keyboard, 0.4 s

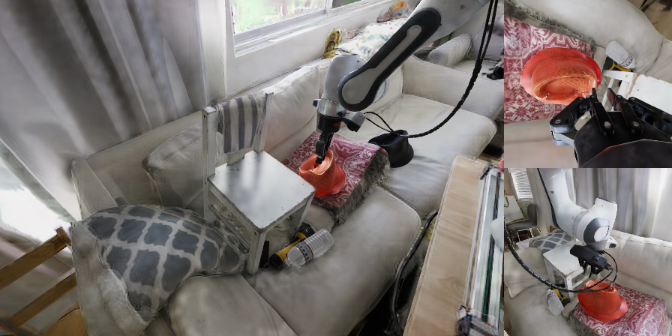R 213 599 666, -13 96 -24, -48 -27 -83, 29. Camera 900, -4 69 73, 100 6 0

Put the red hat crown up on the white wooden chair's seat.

> a4 f31 s4 x1
